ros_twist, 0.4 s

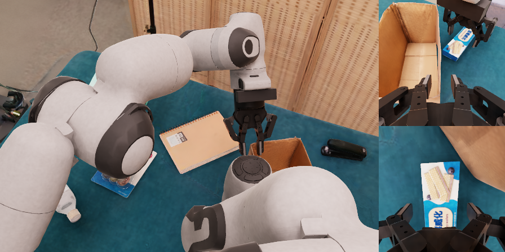R 382 -64 53, 0 0 -100, -6 -100 0, 85. L 580 -25 152, -58 -35 -74, -53 85 2, 32. Camera -1 -119 1001, 55 25 -80, 42 -91 0

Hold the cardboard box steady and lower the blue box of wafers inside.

right_twist: {linear: {x: 0.000, y: -0.001, z: -0.001}, angular: {x: 0.00, y: 0.00, z: 0.00}}
right_gripper: {position: 0.085}
left_twist: {linear: {x: 0.002, y: -0.005, z: 0.000}, angular: {x: -0.04, y: -0.04, z: -0.04}}
left_gripper: {position: 0.032}
